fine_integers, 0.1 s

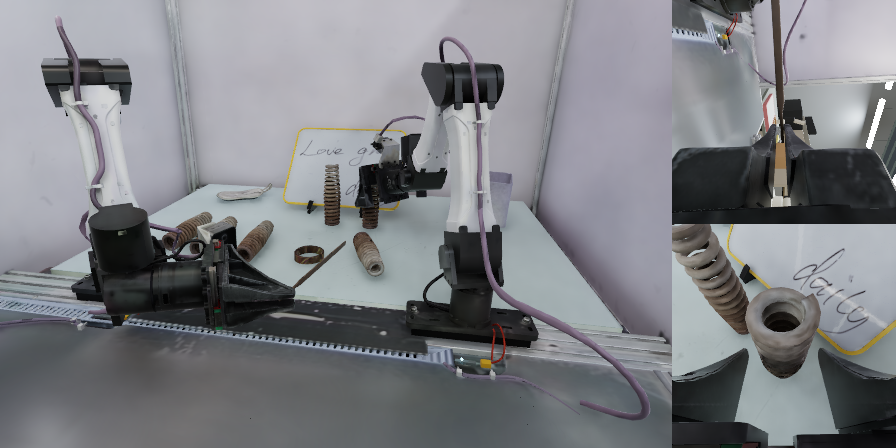R 440 -100 81, 68 67 -29, 70 -71 0, 81. L -194 -61 154, 40 -92 -3, -6 -6 100, 4. Camera -598 -197 403, 92 17 -36, 18 -98 0
43980,-10035,8145,-20447,-8405,-15267,8111,-19447,-6064,15396,15974,2632,3811,419

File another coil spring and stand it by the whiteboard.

43270,-10616,8594,-20420,-8475,-15181,8178,-19447,-6064,15395,15980,2623,3820,0
